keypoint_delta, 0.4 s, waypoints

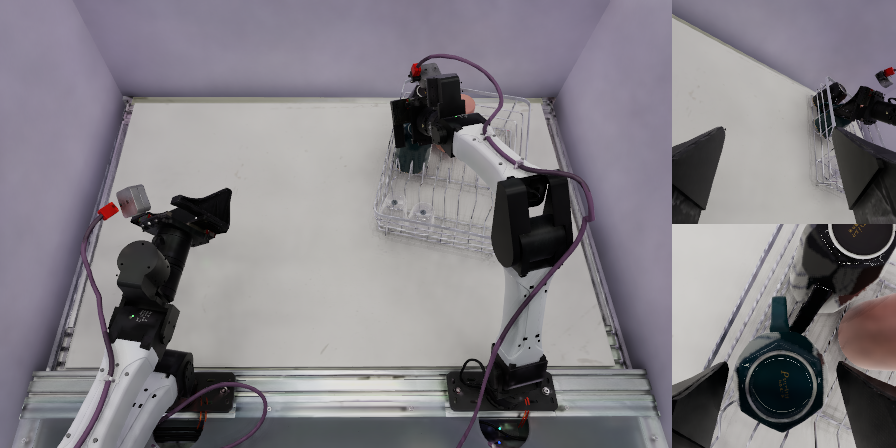R 188 841 713, -17 65 74, 97 0 23, 88. L -225 714 449, 14 -3 99, 76 -63 -12, 88. Camera 968, 0 87 49, 100 -1 0

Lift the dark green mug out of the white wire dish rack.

R501504499500500498500501498 L500500500
